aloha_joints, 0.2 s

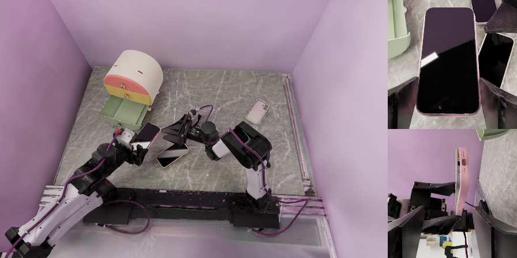R joints 42 114 38 76 -32 90, 252 81 151, 29 96 1, 2 1 -100, 64. L joints -36 19 19 -24 -7 -3, 191 188 146, 81 -43 -39, -47 -88 0, 75. Camera -162 -49 974, 47 1 -88, 4 -100 1
[-0.621, 0.327, 0.330, -0.415, -0.126, -0.057, 0.84, 0.729, 1.989, 0.664, 1.323, -0.551, 1.567, 0.71]

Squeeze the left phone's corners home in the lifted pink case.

[-0.621, 0.329, 0.330, -0.415, -0.126, -0.057, 0.64, 0.764, 2.078, 0.756, 1.278, -0.500, 1.574, 0.71]
